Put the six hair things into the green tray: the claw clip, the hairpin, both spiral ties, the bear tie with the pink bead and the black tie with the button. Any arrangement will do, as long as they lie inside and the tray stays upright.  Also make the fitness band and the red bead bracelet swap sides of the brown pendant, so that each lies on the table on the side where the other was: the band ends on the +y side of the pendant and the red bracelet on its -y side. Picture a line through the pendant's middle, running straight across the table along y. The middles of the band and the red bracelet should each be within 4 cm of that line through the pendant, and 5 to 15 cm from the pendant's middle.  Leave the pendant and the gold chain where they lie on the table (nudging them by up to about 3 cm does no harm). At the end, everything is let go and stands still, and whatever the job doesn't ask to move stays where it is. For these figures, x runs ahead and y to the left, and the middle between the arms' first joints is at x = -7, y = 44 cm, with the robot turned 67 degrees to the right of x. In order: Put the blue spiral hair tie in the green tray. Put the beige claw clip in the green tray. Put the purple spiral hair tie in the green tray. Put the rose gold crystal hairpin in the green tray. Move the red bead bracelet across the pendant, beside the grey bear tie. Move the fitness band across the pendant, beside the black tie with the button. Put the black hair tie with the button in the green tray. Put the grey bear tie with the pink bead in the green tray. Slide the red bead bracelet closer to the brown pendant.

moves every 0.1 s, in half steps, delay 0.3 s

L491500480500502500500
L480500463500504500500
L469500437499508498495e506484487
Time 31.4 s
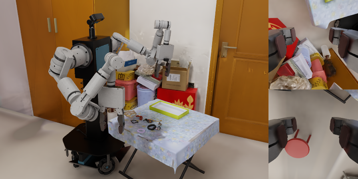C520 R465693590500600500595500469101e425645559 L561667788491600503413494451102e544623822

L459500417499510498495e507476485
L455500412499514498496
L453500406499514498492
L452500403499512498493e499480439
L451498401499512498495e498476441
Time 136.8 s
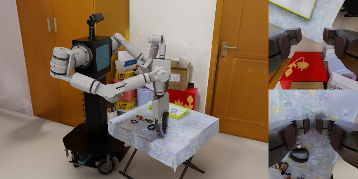C520 R546719619508600501440506420027e463634597 L557693764500600500407500537071e538641816

R482502481499508503500
R486500486501506502500
R484500485
R482500481501504502500
R480502480
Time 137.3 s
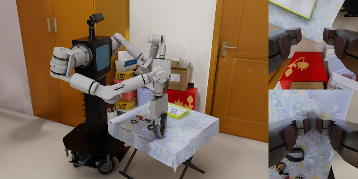C520 R542719615506600501436505424025e461636594 L557693764500600500407500537071e538641816

R481502482499504503500
R483500483
R490502491
R491502493501500502500
R488500490
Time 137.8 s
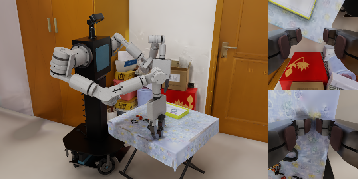C520 R537719610504600500433503426024e459637591 L557693764500600500407500537071e538641816

R487500488
R488502490499500503500e496508501
R490502491e499506504
R492500495
R491502493
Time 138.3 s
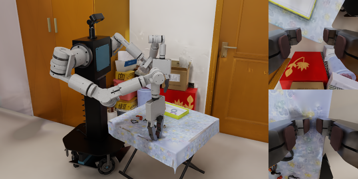C520 R534719607503600500433502426029e457638589 L557693764500600500407500537071e538641816

R493502492
R494500494501500502500
R492500495
R494500494
R496500495
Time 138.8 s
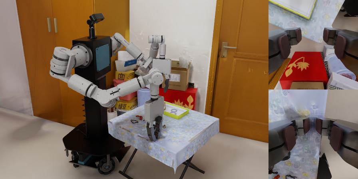C520 R532719606502600500433502426027e456640588 L557693764500600500407500537071e538641816

R497500497
R495502498
R495502498
R497500497
R496500495501500502500
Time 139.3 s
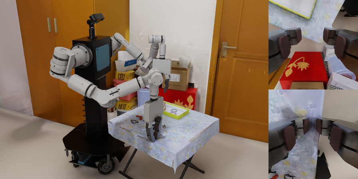C520 R530719604502600501433502426028e456640587 L557693764500600500407500537071e538641816

R496500495
R497500497
R497500497
R497500497
R497500497
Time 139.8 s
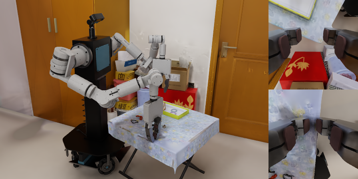C520 R529720603501600501433501426028e455640587 L557693764500600500407500537071e538641816

R495502498
R495502498499500503500
hold
hold
hold
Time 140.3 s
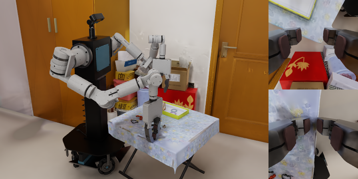C520 R528720603501600501433501426028e455641586 L557693764500600500407500537071e538641816

hold
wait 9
R500494500
R500486500
R500480500500490500525
R502476499499482498524
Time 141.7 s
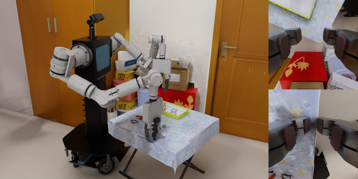C520 R528720602500600501433500426028e455640586 L557693764500600500407500537071e538641816

R502480499499478498536
R502484499500474500530
R502488499500480500509
R501492497500484500500
R499496498500490500500
